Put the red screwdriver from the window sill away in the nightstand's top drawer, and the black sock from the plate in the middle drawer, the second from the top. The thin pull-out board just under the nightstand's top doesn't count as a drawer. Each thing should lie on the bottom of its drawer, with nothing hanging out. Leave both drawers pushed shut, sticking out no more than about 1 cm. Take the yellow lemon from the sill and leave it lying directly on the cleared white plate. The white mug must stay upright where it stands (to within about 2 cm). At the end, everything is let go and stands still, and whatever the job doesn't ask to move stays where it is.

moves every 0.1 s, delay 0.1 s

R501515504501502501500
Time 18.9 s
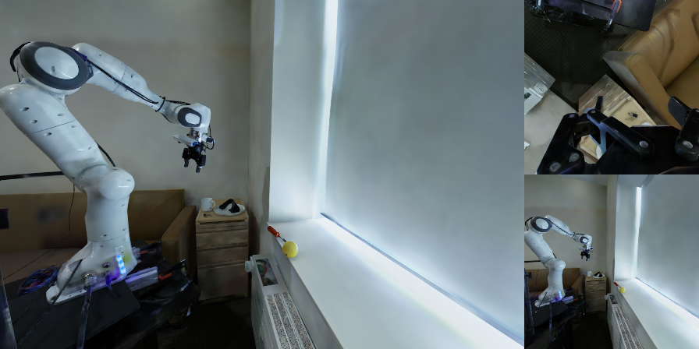C508 R402533480474596510414472543089e356452374

R501529508503505502500
R503554516505508504500
R503572522507511506500
R504585525508513507500
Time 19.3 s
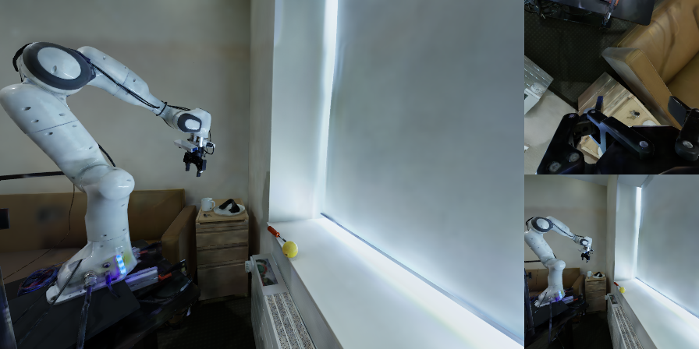C508 R403542483473595514416470546089e357452376

R505591526508514507500
R506593527508514507500
R506593528508514507500
R508594528508513506500
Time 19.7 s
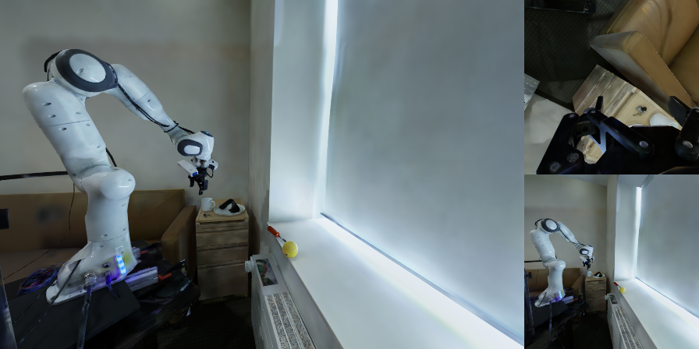C508 R403568490469591527426459554089e364450388

R509595528508513506500
R511597528507513505500
R514598530506513504500
R517599534506513504500
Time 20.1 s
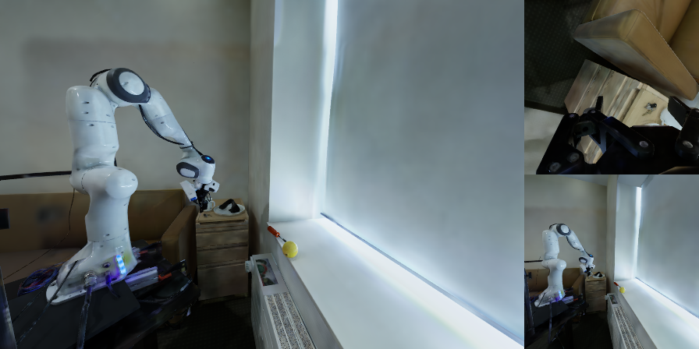C508 R402594497466585540439448560089e375453410

R517600537507513504500
R517603538507513504500
R515604538508513504500
R514603539509513505500
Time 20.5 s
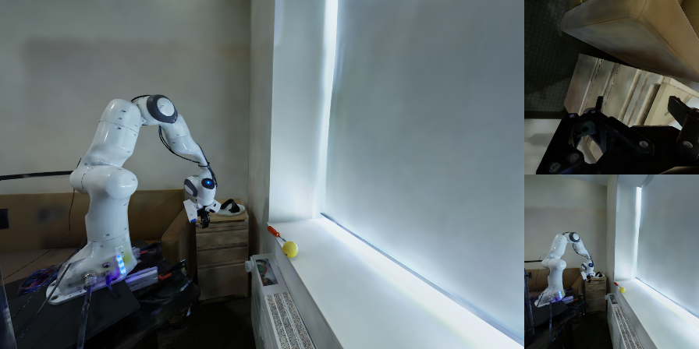C508 R405621503469581550451441564089e385466436

R515603539510514506500
R515602539510514506500
R515602539510514505500
R514603538510515505500
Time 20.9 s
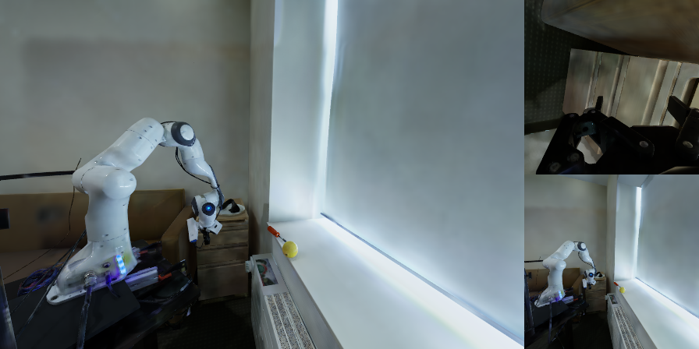C508 R406645511471575559463434566089e395486453

R513603538511515505500
R512598537510514505500
R512594535510513505500
R512577531509511503500
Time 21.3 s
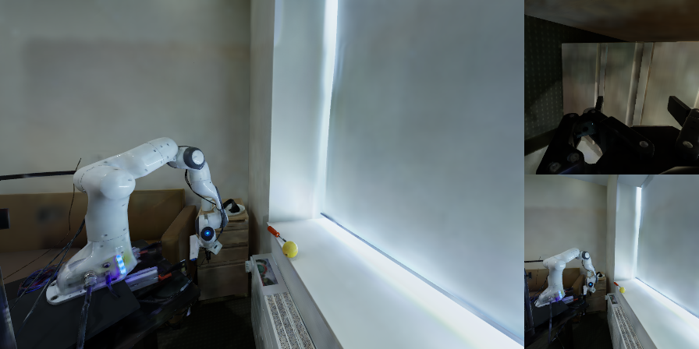C508 R408675519476568570478427564089e402516463

R512561527508510502500
R511538521506507501500
R510520517505504500500
R509507514504503499500
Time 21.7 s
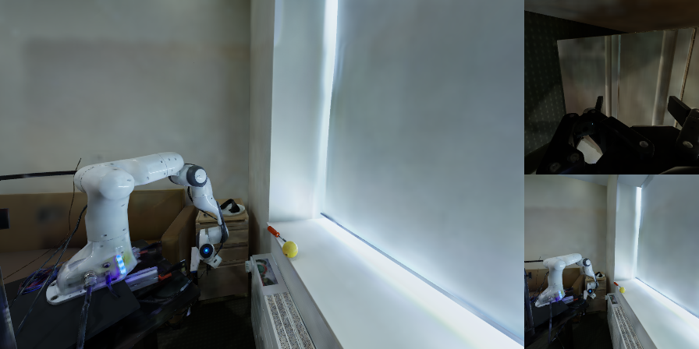C508 R409693524480564574485423562089e404536463

R508500512503503499500
R506499510502502500500
R505499507
R504500505
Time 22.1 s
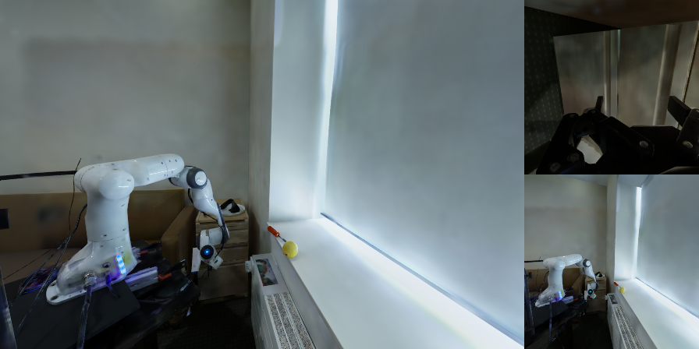C508 R410694526481563576485422561089e404538463

R503502502
R501502500
R500502500
hold
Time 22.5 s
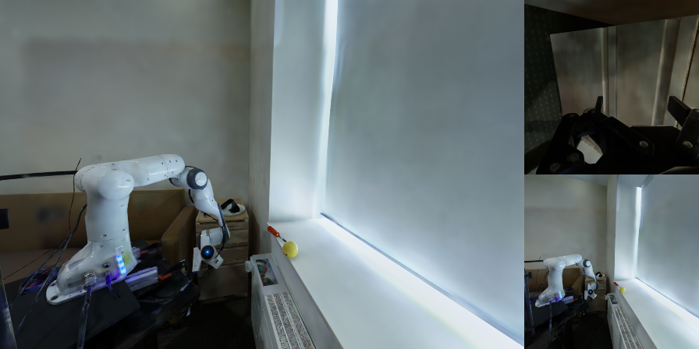C508 R411694527481562576486421560089e405539463

hold
hold
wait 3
R496507510
R493514520
